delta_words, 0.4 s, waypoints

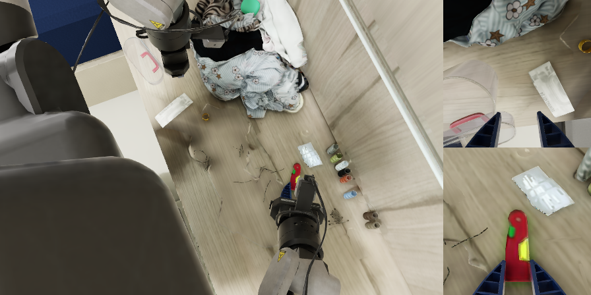R 185 898 112, 13 71 69, 98 -1 -18, 22. L -106 788 393, -1 100 -1, 26 -1 -97, 33. Camera 909, 0 97 24, 100 0 0

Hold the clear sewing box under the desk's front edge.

R right 0 tipaway 0 close 22 L left 80 down 5 away 109 tipnear 1 ccw 28 tipleft 3 open 1
